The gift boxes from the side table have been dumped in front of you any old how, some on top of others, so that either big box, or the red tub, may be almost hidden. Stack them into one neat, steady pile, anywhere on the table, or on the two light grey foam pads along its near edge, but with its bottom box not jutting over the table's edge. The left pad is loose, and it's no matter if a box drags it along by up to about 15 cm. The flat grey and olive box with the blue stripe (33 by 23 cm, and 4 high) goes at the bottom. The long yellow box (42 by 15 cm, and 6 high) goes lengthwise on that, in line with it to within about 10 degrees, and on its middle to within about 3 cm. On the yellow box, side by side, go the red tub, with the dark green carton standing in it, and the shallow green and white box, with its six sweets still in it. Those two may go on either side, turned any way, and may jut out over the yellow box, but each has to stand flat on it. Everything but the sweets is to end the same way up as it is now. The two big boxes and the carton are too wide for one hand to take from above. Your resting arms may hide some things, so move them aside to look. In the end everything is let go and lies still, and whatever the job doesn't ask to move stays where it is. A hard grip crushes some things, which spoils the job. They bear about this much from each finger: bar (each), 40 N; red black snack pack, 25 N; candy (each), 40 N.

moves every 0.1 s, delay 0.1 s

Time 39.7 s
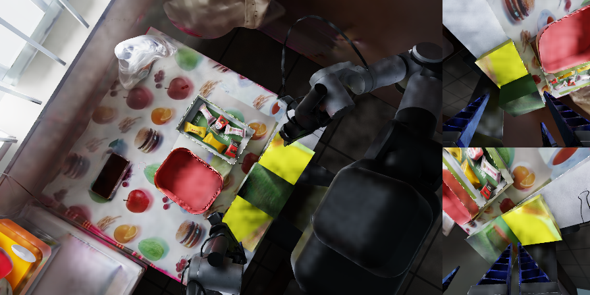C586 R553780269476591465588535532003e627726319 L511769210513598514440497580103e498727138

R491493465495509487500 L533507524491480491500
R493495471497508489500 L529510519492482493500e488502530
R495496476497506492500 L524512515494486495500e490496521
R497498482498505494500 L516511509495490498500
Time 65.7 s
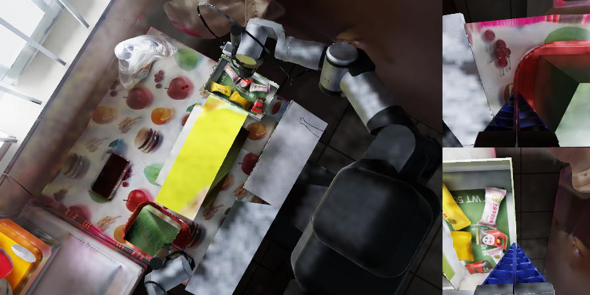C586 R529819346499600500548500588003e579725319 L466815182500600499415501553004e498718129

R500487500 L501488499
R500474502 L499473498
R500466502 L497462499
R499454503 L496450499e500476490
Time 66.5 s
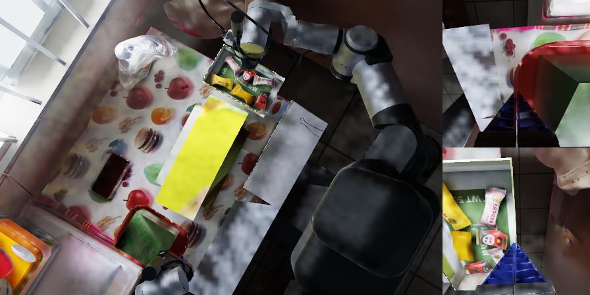C586 R528789343500600500549500587003e583715326 L469785184502600498414503551004e496706127

R469491453500498501498 L527494551500499502497
R467504444500496500498 L536504557
R467503447501497500498 L533503556501500500497
R469503449 L532503554501499500497
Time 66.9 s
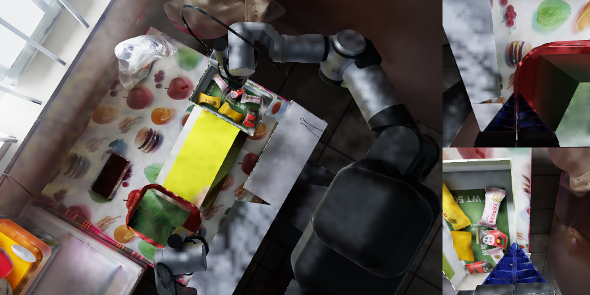C586 R517788326500600500548500588003e576715323 L480784203501600498412502548004e491713137

R471503451500498501498e471498483 L530503551
R476502460e475494486 L525502543501500501497
R479501469500498500498 L520502535e491500535
R485501478 L514502524500499500497e491492525
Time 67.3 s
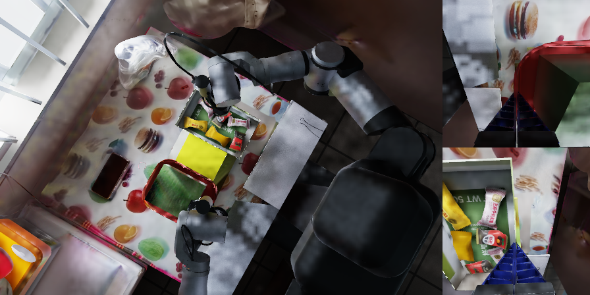C586 R505790305500600500546500589003e565716316 L493786224501600499411501546004e488721155

R489500484 L509500518
R494499493 L504500509
R497499497 L500499503
R498499500
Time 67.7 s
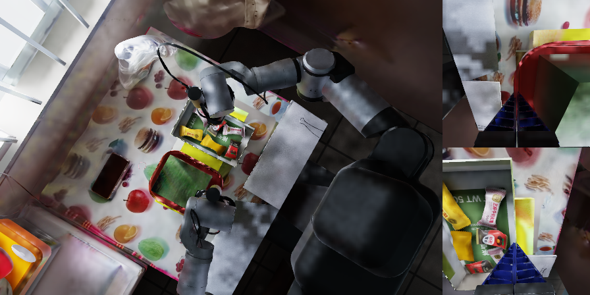C586 R503790301500600500545500589003e561716312 L495786228501600499411502546004e486720161

R498498500
R498498500e500495502
R498498500
hold
hold
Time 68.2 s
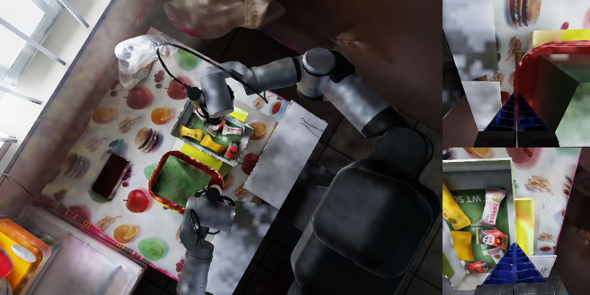C586 R502790301499600500545500589003e561715313 L495786228501600499411501546004e486720161

hold
hold
hold
hold
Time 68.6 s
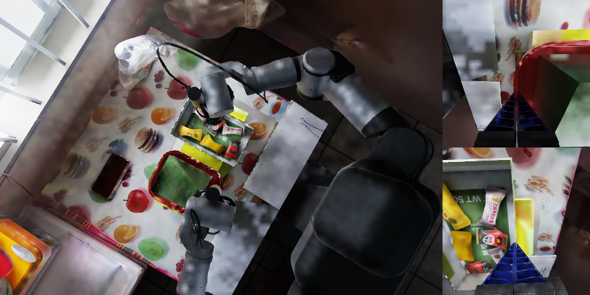C586 R502790301500600500545500589003e561715313 L495786228501600499411501546004e486720161

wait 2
R501504499 L500504501
R502508499 L501508501500498500497
R503511499 L503510501
R503511498 L504510501e497494501
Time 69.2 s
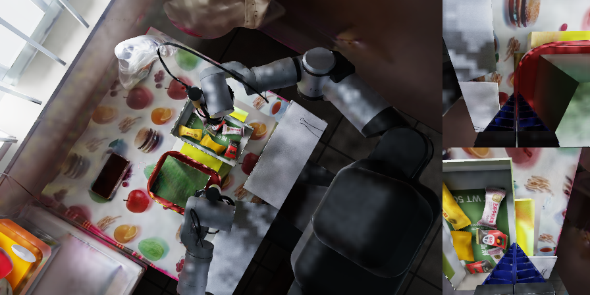C586 R502792301499600500546500589003e561715313 L494788229500600499410501544004e486720161

R502509498 L503508501e496491501
R501507499e500497502 L500506499
R501504499500499500522e500496502 L501504499499499500517
R501503499501499500522 L501503499499499500517
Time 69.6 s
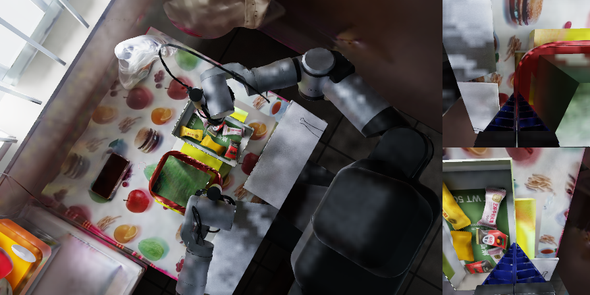C586 R502794301499600500545500589009e561716313 L495790229500600499410501544007e485719161

R501502499500500500515 L502502499500500500512
R502502500 L502501500
R502501499 L503501499
R502501499 L502501499
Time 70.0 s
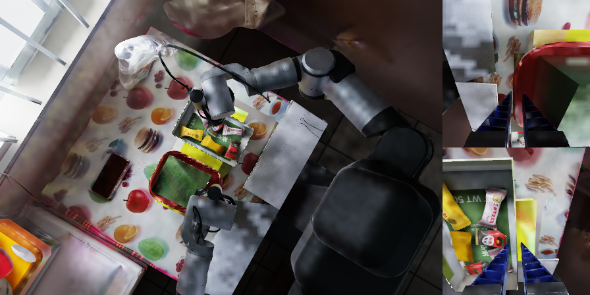C586 R503794301499600500545500589023e561715313 L495790229500600499410500544019e485719161

L502501500
R501496500 L501493500
R501490500 L501485500
R501482504500500500512 L497474500500500500505
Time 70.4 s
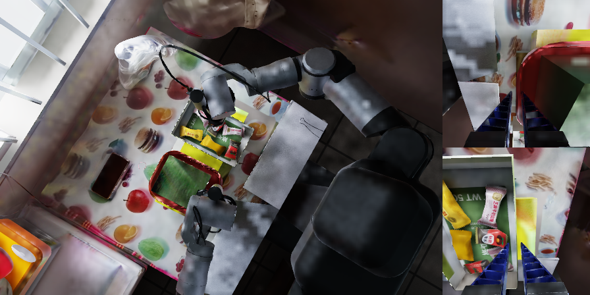C586 R503793301499600500546500589023e562714314 L496788229501600499410501543019e485716161

R501476506501499500512 L497468500500500500505e492476500
R504473511501500500535 L495461498501500501522e491469498
R507472514500500501529 L494456495501501502520
R508477518500500501540e511478515 L492461492500500502540
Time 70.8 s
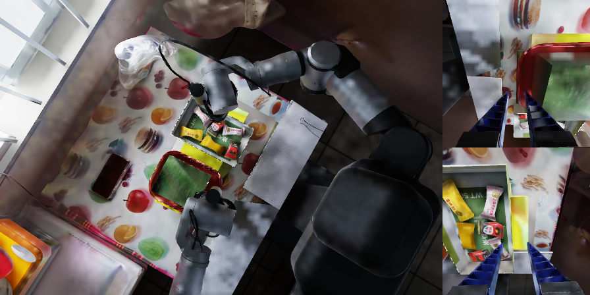C586 R506783305500600500546500589062e564710317 L495773227501600499410502544042e482708160

R508482516500499500529e509479513 L491469491500500501535
R506488514501499500529 L492480490500500500540e499475487
R504492509501500500516 L492487491501500501532e500476486
R502495504500500500507 L495494494500501501519
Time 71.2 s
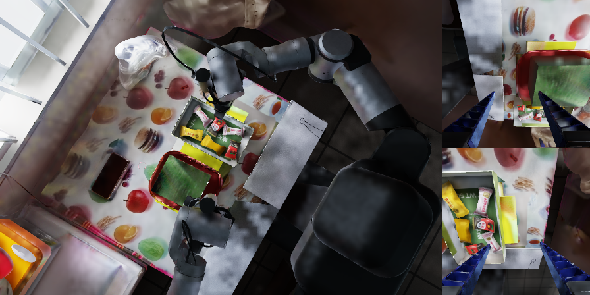C586 R508778310500600500545500589102e567705321 L492764223501600499410501543097e481700157

R500497501 L499498498500501500506
hold
hold
hold
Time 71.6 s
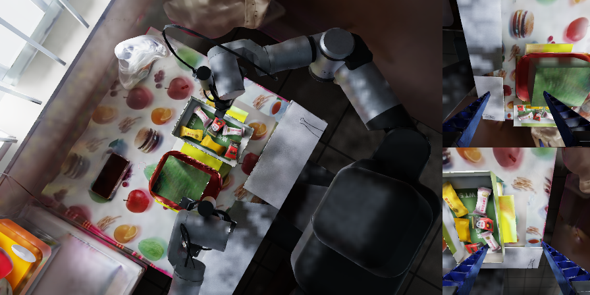C586 R509777310500600500545500589103e567704321 L492763222501600499410501544103e481697155

hold
hold
hold
hold
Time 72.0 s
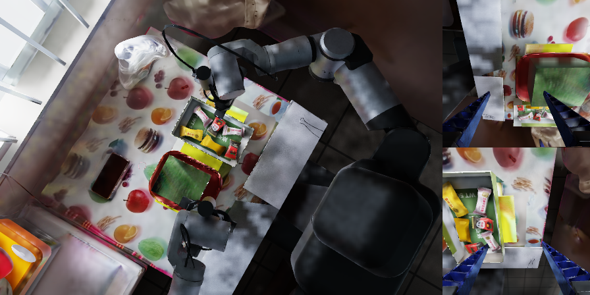C586 R508777310500600500545500589103e567704321 L492763222501600499410501544103e481697155

hold
hold
hold
hold
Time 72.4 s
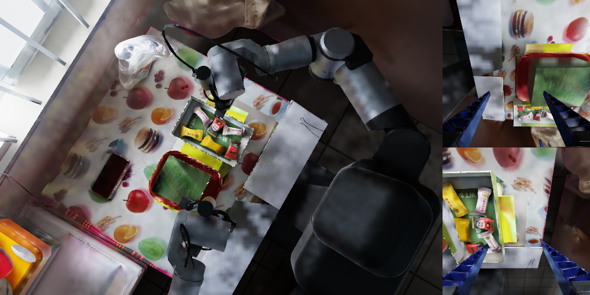C586 R508777310499600500545500589103e567704321 L491763222501600499410501544103e481697155

hold
hold
hold
hold
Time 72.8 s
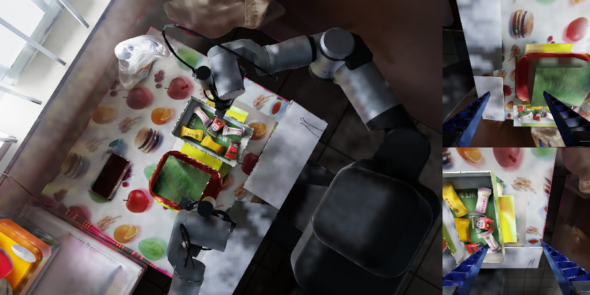C586 R508777310499600500545500589103e567704321 L491763222501600499410501544103e481697155

done
